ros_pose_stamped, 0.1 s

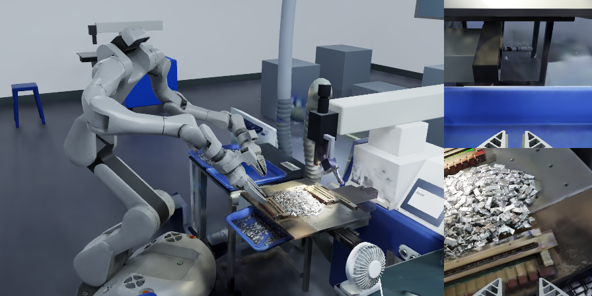R 611 -181 80, 56 36 -75, 39 -91 -14, 24. L 493 306 -34, 61 -62 -50, -71 -70 0, 11. Camera 955 -1619 811, -31 89 -34, 94 33 0
right_pose: {position: {x: 0.6113, y: -0.1813, z: 0.0797}, orientation: {x: -0.920, y: -0.163, z: -0.330, w: 0.137}}
right_gripper: {position: 0.0238}
left_pose: {position: {x: 0.4929, y: 0.3063, z: -0.0341}, orientation: {x: 0.800, y: -0.335, z: 0.460, w: 0.192}}
left_gripper: {position: 0.0108}

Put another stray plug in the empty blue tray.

right_pose: {position: {x: 0.6113, y: -0.1813, z: 0.0797}, orientation: {x: -0.920, y: -0.164, z: -0.329, w: 0.137}}
right_gripper: {position: 0.0248}
left_pose: {position: {x: 0.4920, y: 0.3063, z: -0.0373}, orientation: {x: 0.798, y: -0.336, z: 0.462, w: 0.194}}
left_gripper: {position: 0.0069}
